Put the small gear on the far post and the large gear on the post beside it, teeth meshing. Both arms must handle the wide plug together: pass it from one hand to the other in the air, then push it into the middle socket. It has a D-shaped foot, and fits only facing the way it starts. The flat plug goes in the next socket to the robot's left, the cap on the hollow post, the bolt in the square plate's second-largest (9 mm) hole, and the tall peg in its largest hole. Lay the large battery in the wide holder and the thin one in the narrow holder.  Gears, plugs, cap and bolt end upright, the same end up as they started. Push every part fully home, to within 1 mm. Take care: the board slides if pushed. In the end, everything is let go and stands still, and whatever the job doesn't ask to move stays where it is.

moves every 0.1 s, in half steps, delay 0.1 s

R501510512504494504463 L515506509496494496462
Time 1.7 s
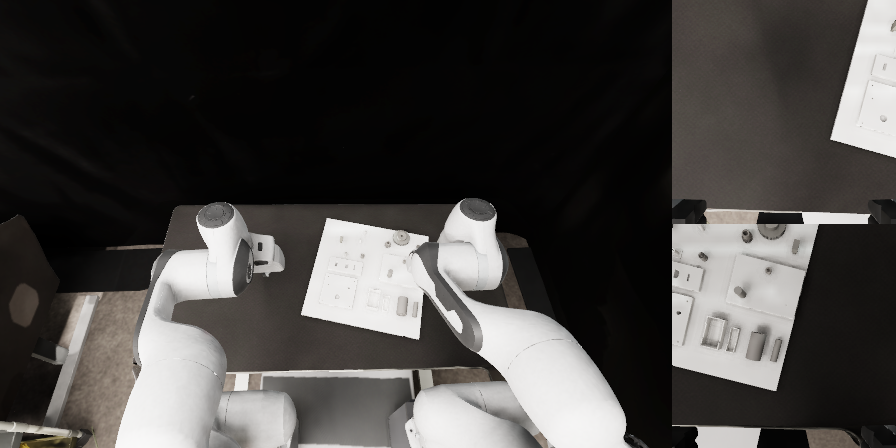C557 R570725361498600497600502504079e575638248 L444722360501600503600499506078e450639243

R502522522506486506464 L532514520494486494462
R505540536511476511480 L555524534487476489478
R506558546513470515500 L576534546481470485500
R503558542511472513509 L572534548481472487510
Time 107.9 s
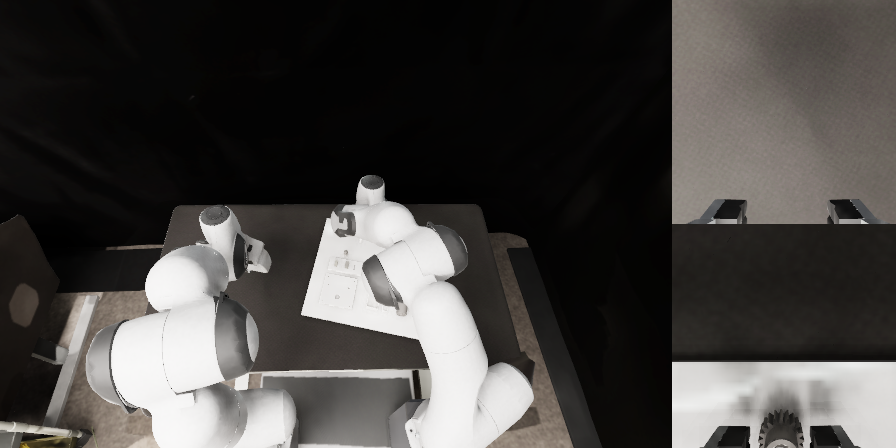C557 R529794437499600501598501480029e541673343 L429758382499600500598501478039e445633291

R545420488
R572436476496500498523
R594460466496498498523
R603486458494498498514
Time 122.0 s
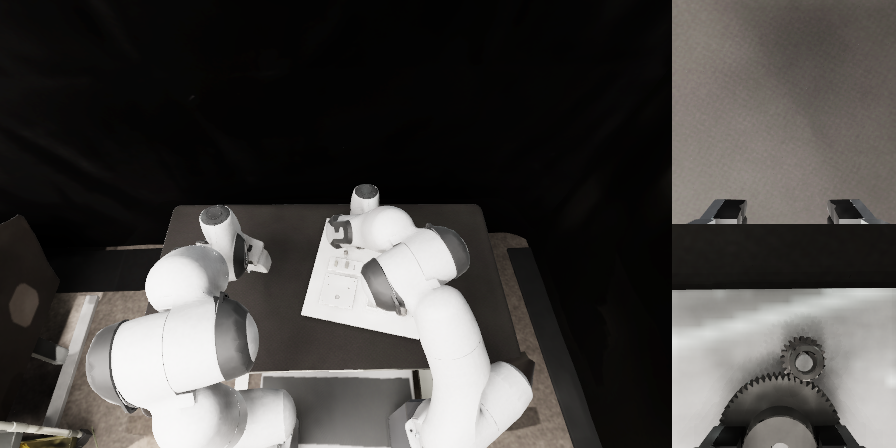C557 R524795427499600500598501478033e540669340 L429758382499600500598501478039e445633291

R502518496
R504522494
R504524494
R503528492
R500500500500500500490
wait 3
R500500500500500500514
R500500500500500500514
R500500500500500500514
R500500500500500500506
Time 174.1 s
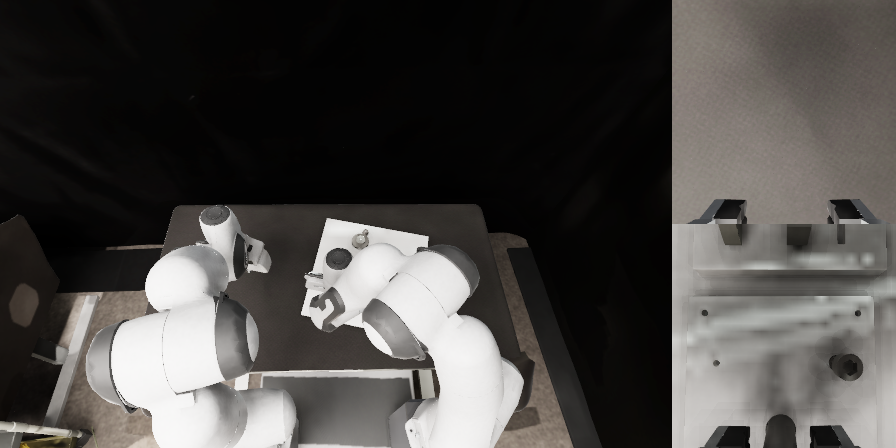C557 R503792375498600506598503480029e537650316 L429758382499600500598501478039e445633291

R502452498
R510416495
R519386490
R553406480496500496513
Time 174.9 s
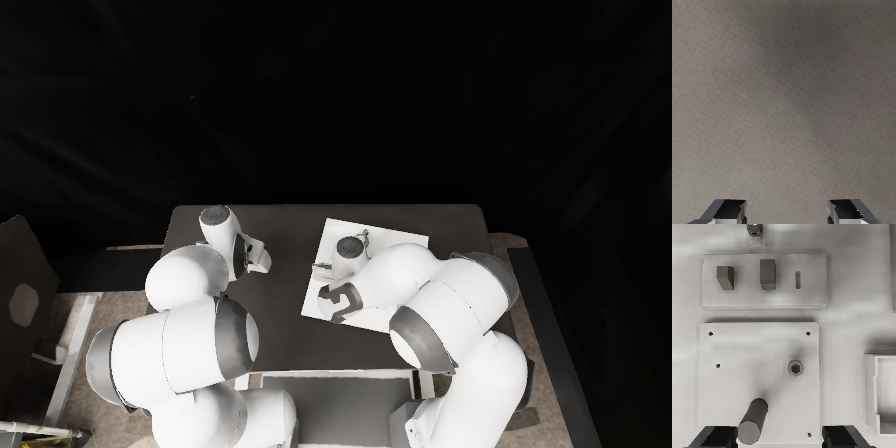C557 R511778375497600506598504479041e547641309 L429758382499600500598501478039e445633291

R586508471498498498500
R596512470
R576506476
R578506476496500500500
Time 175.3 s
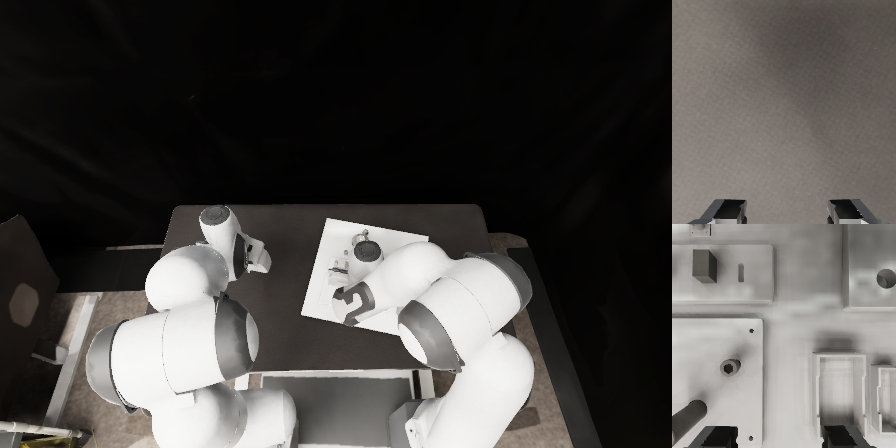C557 R522781372499600505598502480041e551640309 L429758382499600500598501478039e445633291

R580506474
R590510471
R570506474
R570508472498498500500
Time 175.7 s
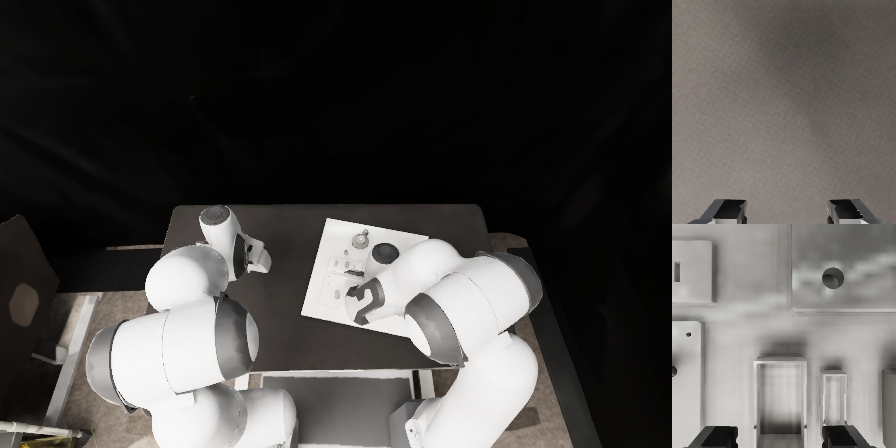C557 R534783371499600503598502479041e554640310 L429758382499600500598501478039e445633291

R566508473
R566508473496498502500
R562508473
R542502477
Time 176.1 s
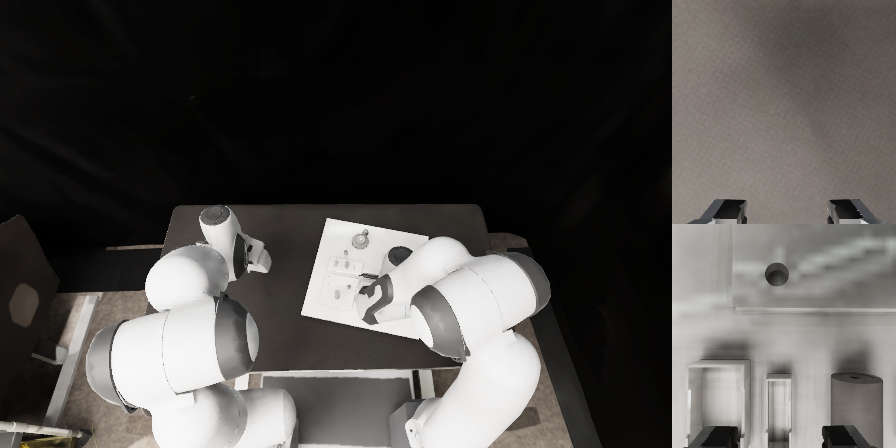C557 R544785369499600502598501480041e557640312 L429758382499600500598501478039e445633291

R534502479
R526500480
R524500480
R525500482
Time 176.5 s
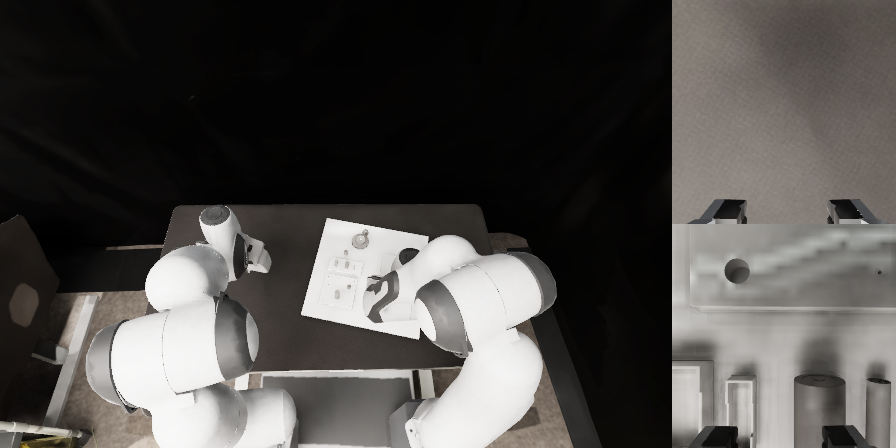C557 R550786368498600501598502480041e559640313 L429758382499600500598501478039e445633291

R523500482
R521500484
R521500484
R519502484498500500500
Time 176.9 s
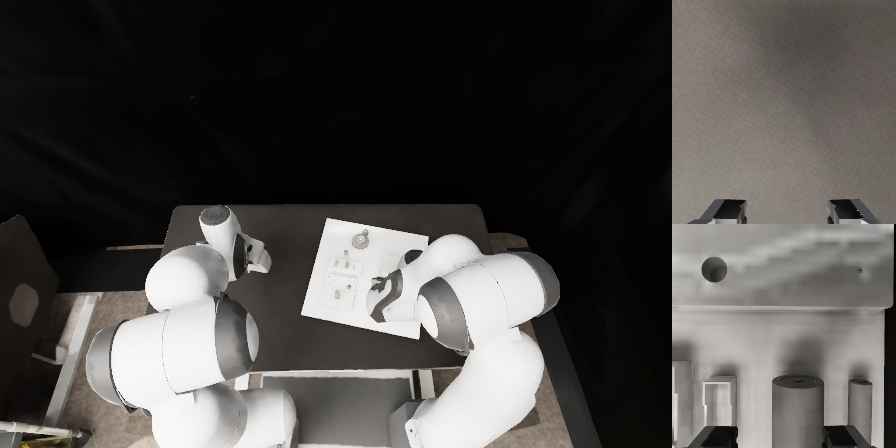C557 R554787367498600501598502480041e560640313 L429758382499600500598501478039e445633291

R515500485
R509500485
R503500486
R501498486
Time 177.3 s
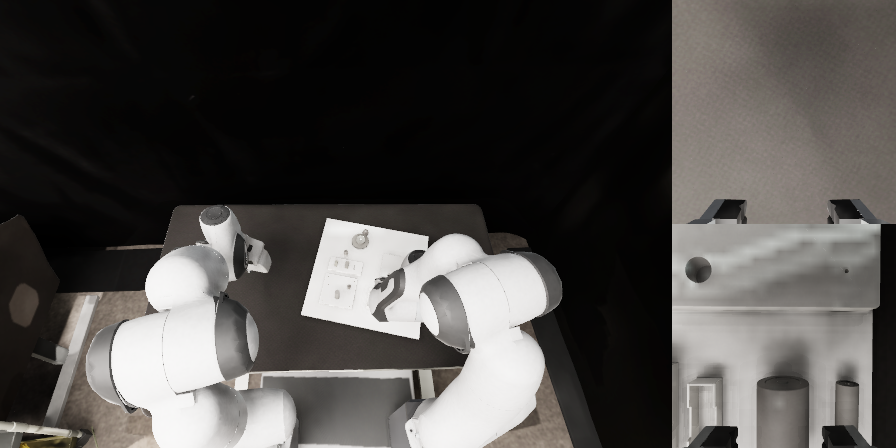C557 R556787367498600501598502480041e561640314 L429758382499600500598501478039e445633291

R501498486
R501498486
R499498488
R499496492
R498496496
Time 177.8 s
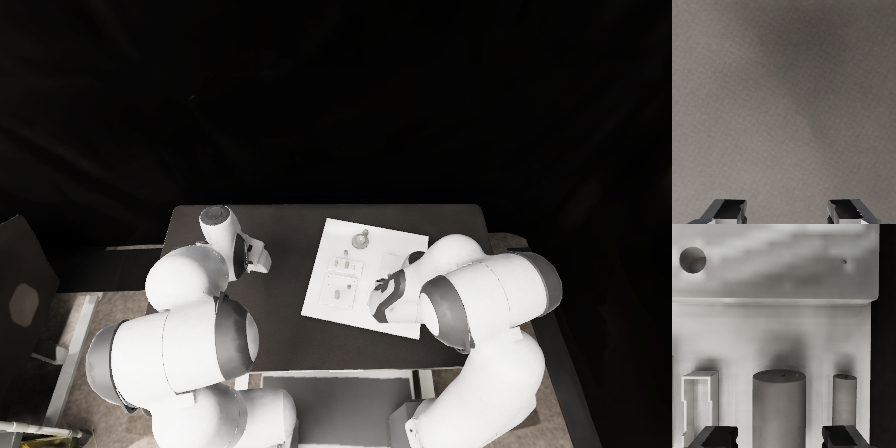C557 R556788366498600500598502480041e561640314 L429758382499600500598501478039e445633291

R498496500
hold
hold
hold
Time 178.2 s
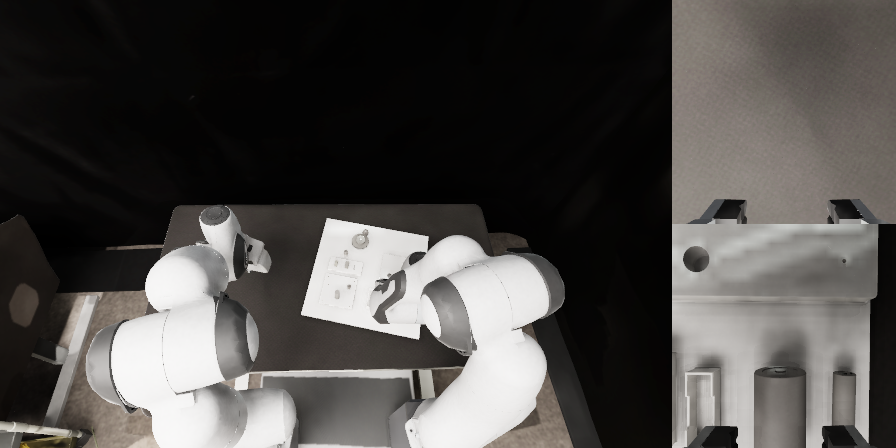C557 R556787365498600500598502480041e561639313 L429758382499600500598501478039e445633291

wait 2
R500512498
R500522498
R502530498
R504530500
R506530504
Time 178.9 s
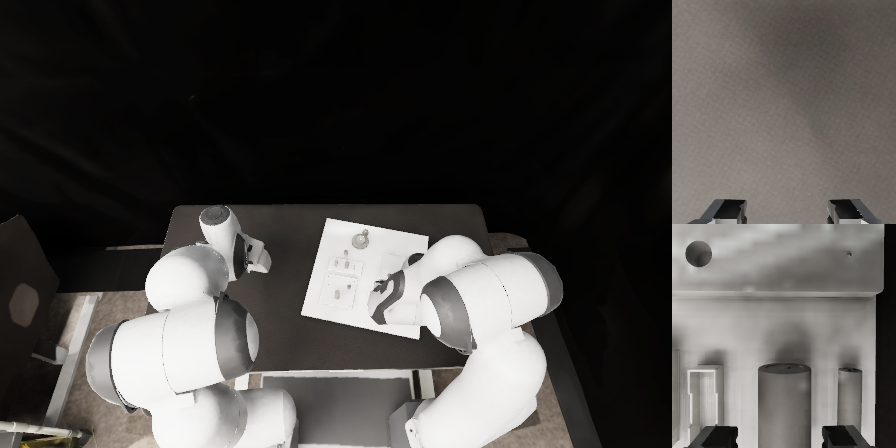C557 R555788365498600501598503480041e561640314 L429758382499600500598501478039e445633291

R504530506
R505532508
R503532510
R503534512
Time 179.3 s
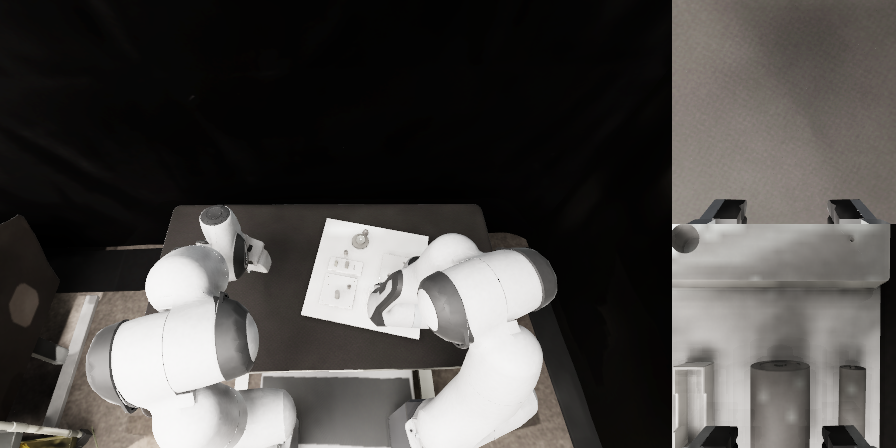C557 R555790364498600501598502480041e561641317 L429758382499600500598501478039e445633291

R501528512
R501522512
R501518512
R501514512
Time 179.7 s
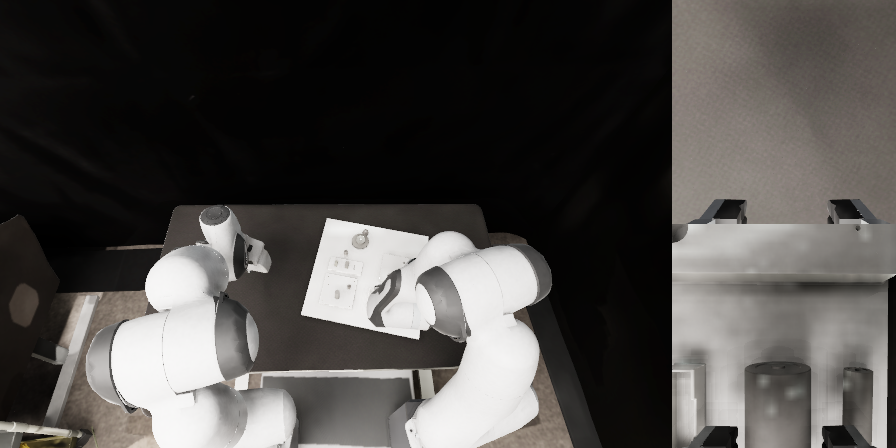C557 R555793364498600500598502480041e560643319 L429758382499600500598501478039e445633291

R501512512
R501512512
R501512510
R501510508
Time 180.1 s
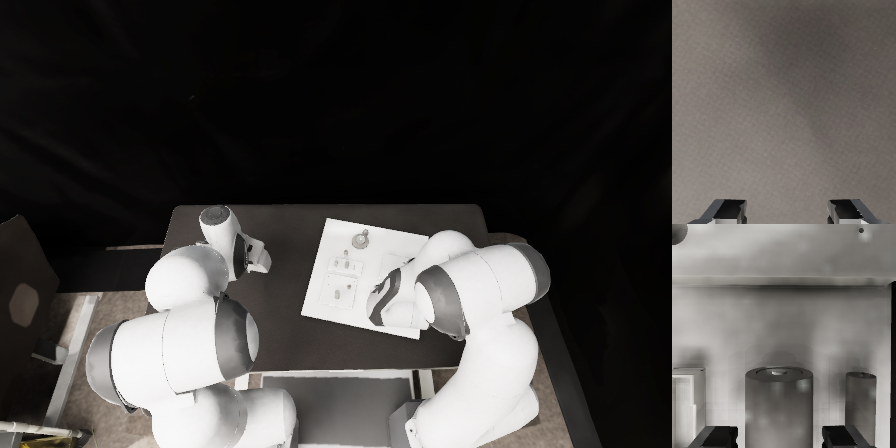C557 R555793364498600500598502480041e560643320 L429758382499600500598501478039e445633291

R500508504
hold
hold
hold
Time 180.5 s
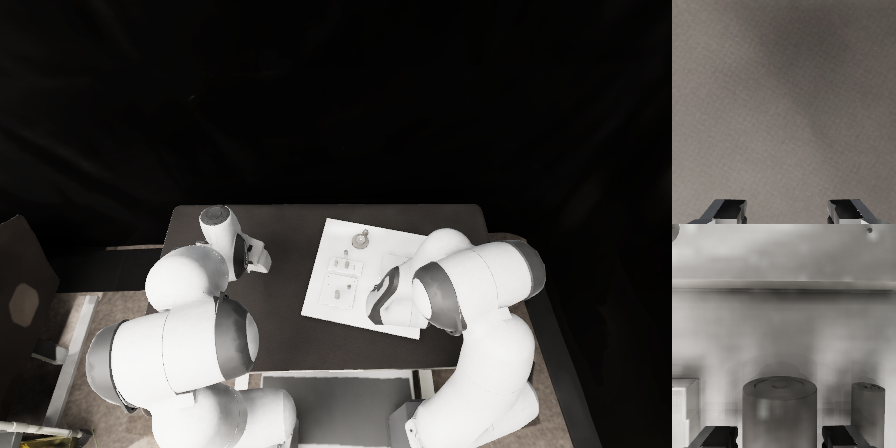C557 R556795365498600500598502480041e560644322 L429758382499600500598501478039e445633291

R500496500
R500496498
R500496498
R500496498
R500496498
R500496498
R500496498
R500496498
R500496498
R500496498
R502496498
R502498496
R502498496
hold
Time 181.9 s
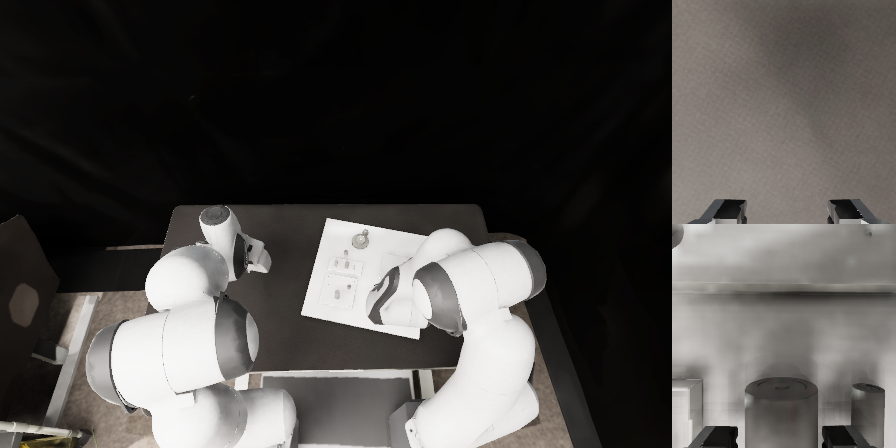C557 R556794365498600501598502480041e560644322 L429758382499600500598501478039e445633291

hold
hold
hold
hold
R500500500500500500460
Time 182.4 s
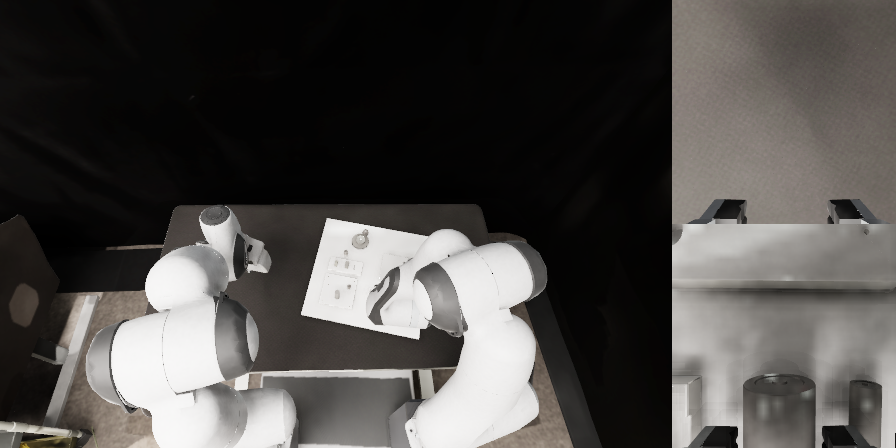C557 R556794365498600501598502480041e560644321 L429758382499600500598501478039e445633291

R500500500500500500460
R500500500500500500469
R500500500500500500469
R500500500500500500469
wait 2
R498482502
R496462502
R469454509
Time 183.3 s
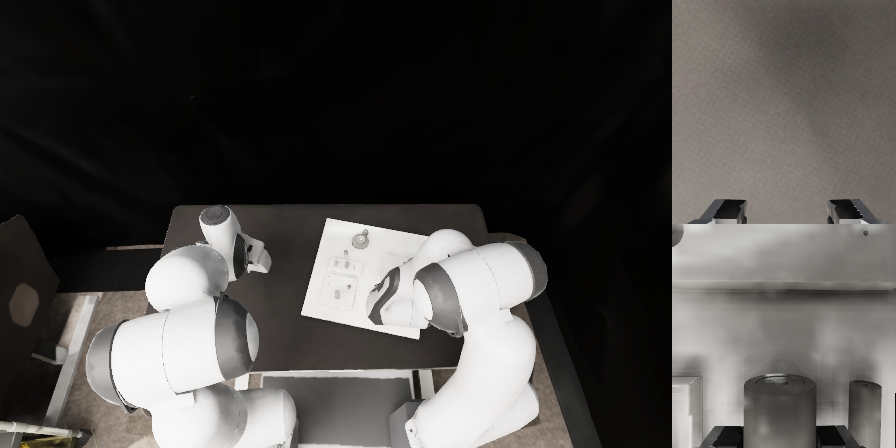C557 R556794365498600501598502480033e560644320 L429758382499600500598501478039e445633291

R439450515
R425458514
R417470517
R425480520
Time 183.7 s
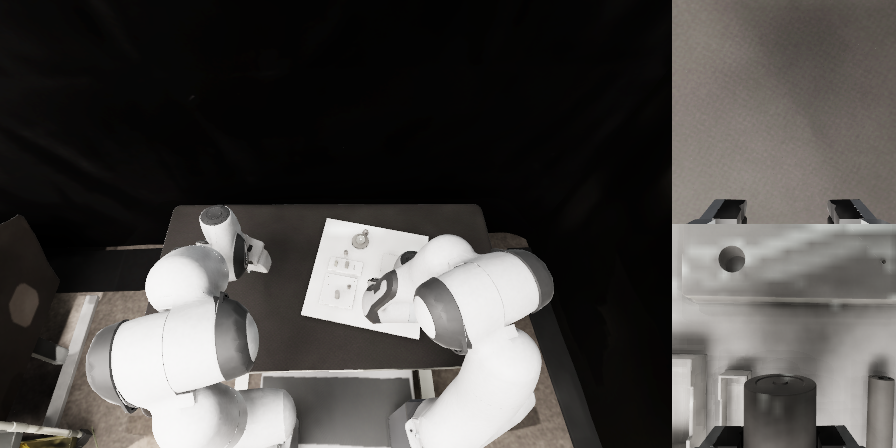C557 R549787367497600501598503481033e558640314 L429758382499600500598501478039e445633291

R437488521
R448494522
R459496519
R469506519
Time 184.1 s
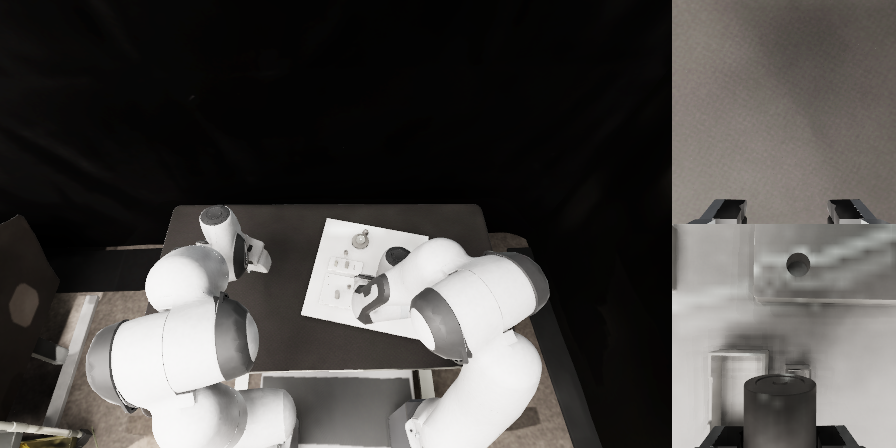C557 R539785369497600501598504481033e556640311 L429758382499600500598501478039e445633291

R477512516498504496490
R481518514498504494490
R481524514498504494490
R479526514
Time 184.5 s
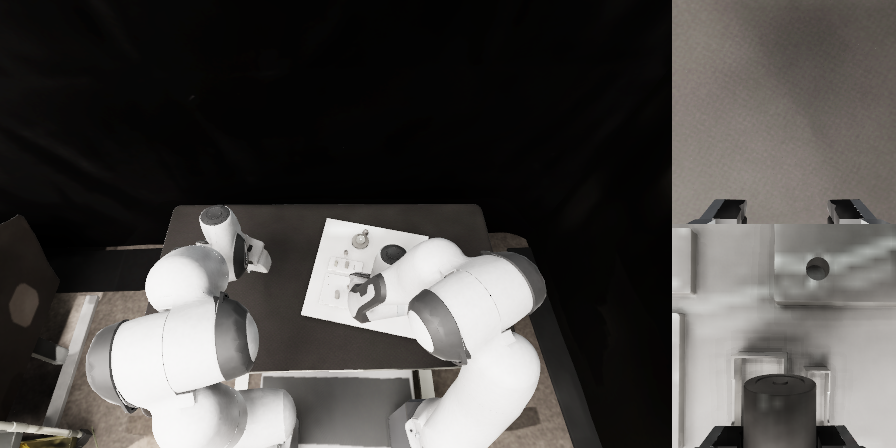C557 R536784370496600501598504481033e555640311 L429758382499600500598501478039e445633291

R479528514
R479526514
R483522511
R485518511
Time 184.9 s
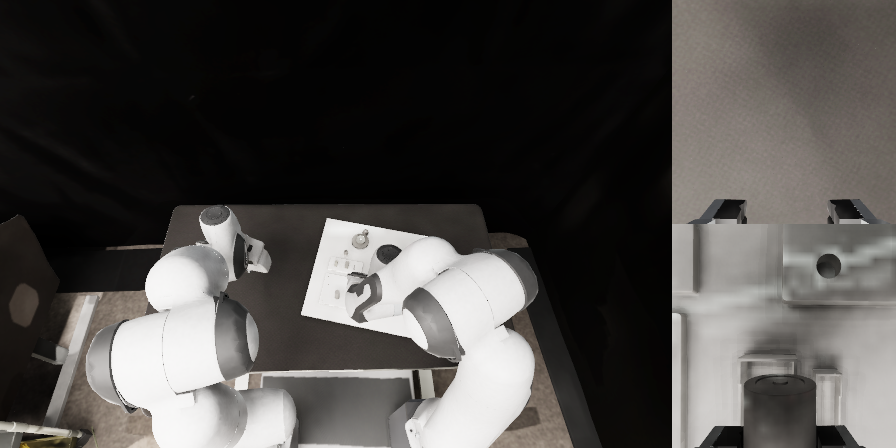C557 R534786370497600501598503481033e553641313 L429758382499600500598501478039e445633291

R487516509
R489514509
R489512507
R489512507
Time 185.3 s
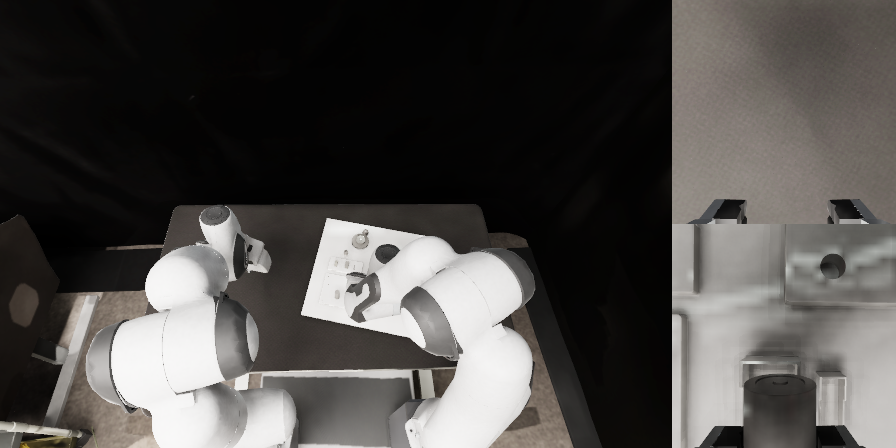C557 R534786371497600501598503480033e552642314 L429758382499600500598501478039e445633291

R489512507
R492510505
R498506504
hold
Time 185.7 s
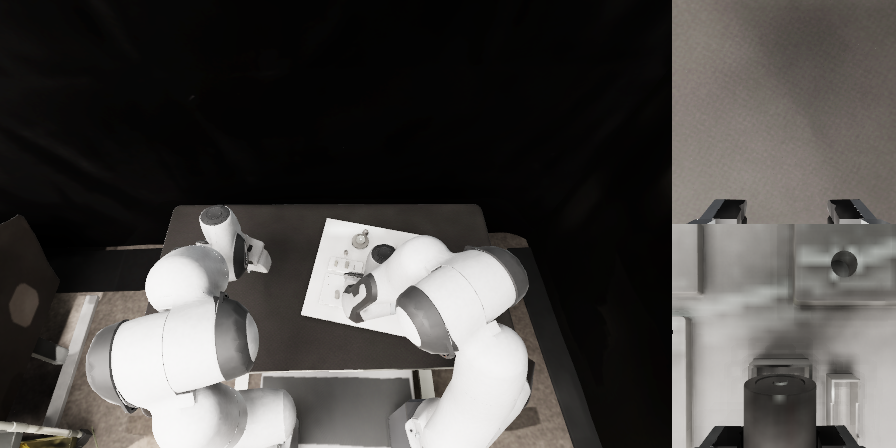C557 R532788371498600500598502479033e551643315 L429758382499600500598501478039e445633291

R504498502
R504496500
R504496500
R504496500
R504496500
R504496500
R502496500
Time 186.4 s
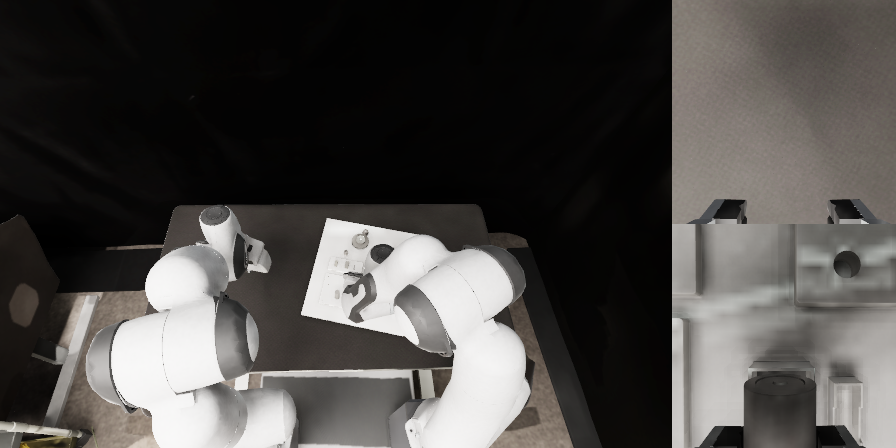C557 R532788372499600500598501479033e550643315 L429758382499600500598501478039e445633291

R502496498
R500496498
R500496498
R500496498
R502496498
R502498496
R502500496
R502500496
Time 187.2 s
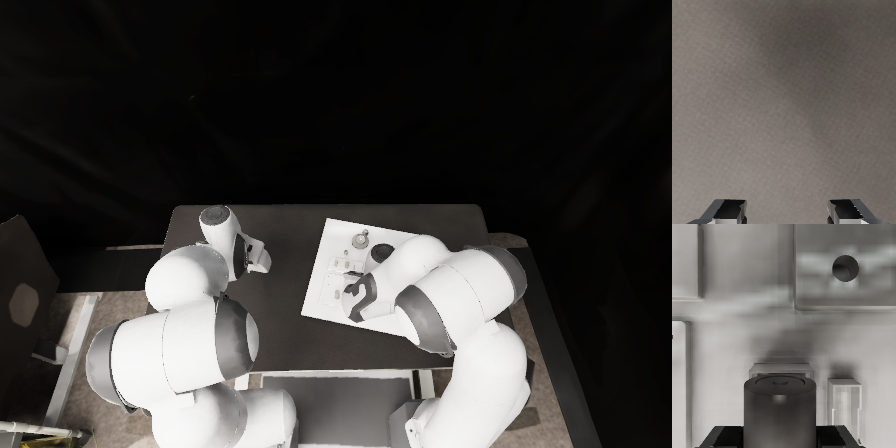C557 R532788372499600501598501479033e551643315 L429758382499600500598501478039e445633291

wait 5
R500504498
R500506496498500500490
R500508498
R500506498
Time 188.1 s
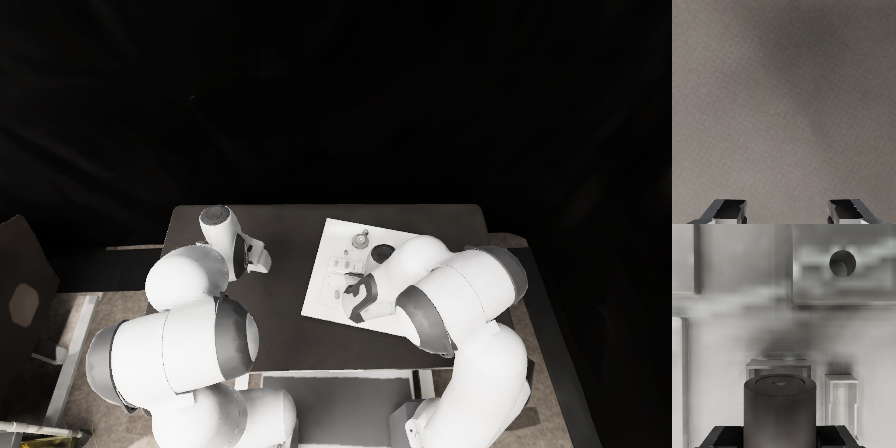C557 R533788371499600500598501479033e551643315 L429758382499600500598501478039e445633291

R498506500
R498508500
R498508500
R498508500
R498508502
R498508502
R498508502
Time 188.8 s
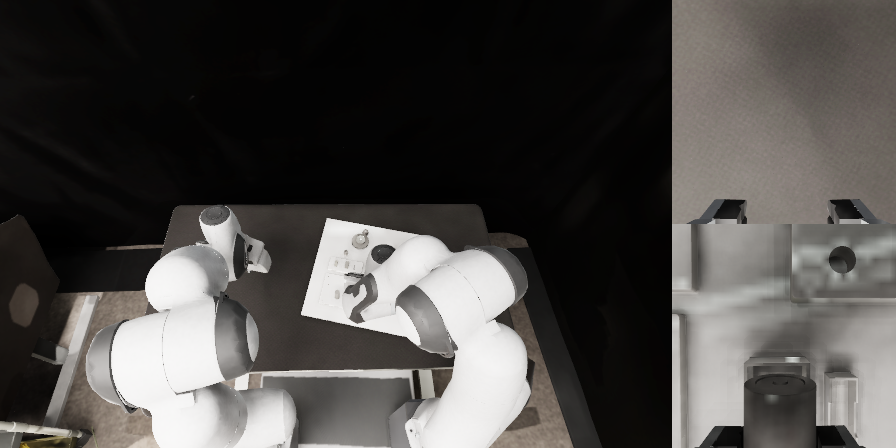C557 R533788371499600499598501479033e551643315 L429758382499600500598501478039e445633291

R498508502
R498506504
R498504506
R499504508
